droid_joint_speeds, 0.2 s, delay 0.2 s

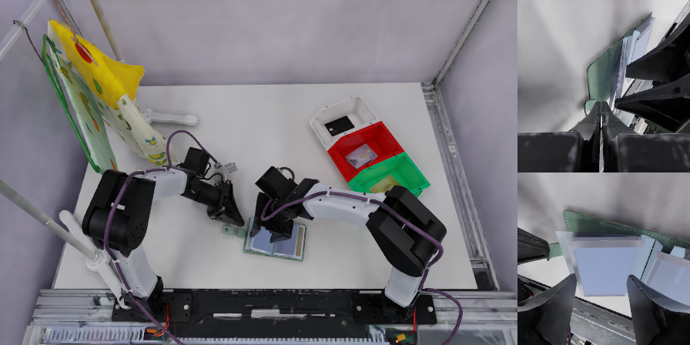R joints 50 103 62 -27 -11 61, 187 24 28, 6 40 -91, -14 -90 -41, 54. L joints -17 105 50 -24 53 -14, 226 87 33, -13 -80 -58, -7 -58 81, 0. Camera -134 2 972, 48 3 -88, 1 -100 -3

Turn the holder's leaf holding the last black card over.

[0.00, -0.01, -0.02, 0.02, 0.01, 0.00, 0.41, 0.00, -0.01, -0.01, 0.00, 0.00, 0.00, 1.00]
